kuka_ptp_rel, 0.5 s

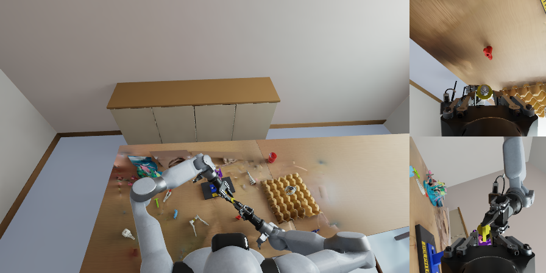R joints -13 20 -80 109 -25 4 55, 396 -111 183, 68 72 17, 10 -31 94, 22. L joints -29 -67 77 -72 120 -12 -71, 409 -99 188, -46 -59 -66, 87 -42 -24, 31. Camera -54 53 1290, 66 -1 -75, -4 -100 -2

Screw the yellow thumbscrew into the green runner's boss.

R: PTP_REL {A1 0.26, A2 1.26, A3 0.48, A4 -0.03, A5 0.89, A6 -1.08, A7 -0.64}
R: GRIP(18.5)
L: GRIP(0.0)
